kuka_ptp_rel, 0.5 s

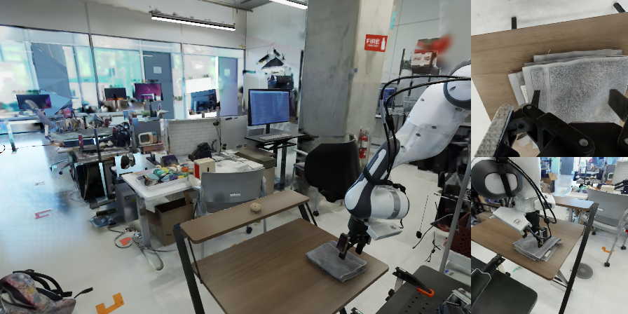R joints -18 37 5 -129 15 170 -22, 522 -112 54, 9 10 -99, 12 99 11, 88. Camera 96 694 676, 79 -54 -28, -56 -83 0

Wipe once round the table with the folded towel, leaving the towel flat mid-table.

PTP_REL {A1 -0.01, A2 0.08, A3 -0.05, A4 0.16, A5 -0.71, A6 -0.33, A7 0.43}
